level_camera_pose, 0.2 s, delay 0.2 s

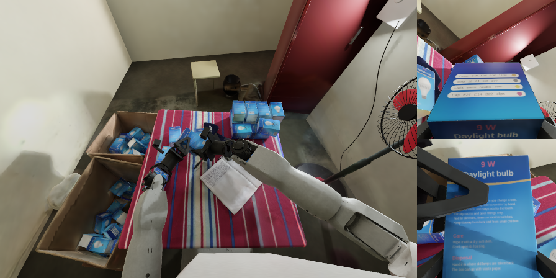R -50 610 363, -83 42 37, 41 0 91, 65. L -103 600 375, 48 3 88, 45 -87 -22, 67. Base. Head 0 57. Camera 830, 0 84 54, 100 0 0
R488652341417542537541500591065 L474650344548503588545413478067 B500500500 E500500

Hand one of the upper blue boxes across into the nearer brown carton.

R488652341417541537541500591089 L474650344548503588545413479063
